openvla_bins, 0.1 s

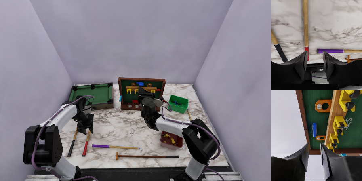R 33 -3 808, 5 -72 69, 1 69 72, 30. L -303 264 801, 10 65 76, 98 -18 2, 37. Camera 840, 1 -68 -73

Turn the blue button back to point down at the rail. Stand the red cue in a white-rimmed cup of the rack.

128 128 128 128 128 127 85 125 130 130 124 127 133 104
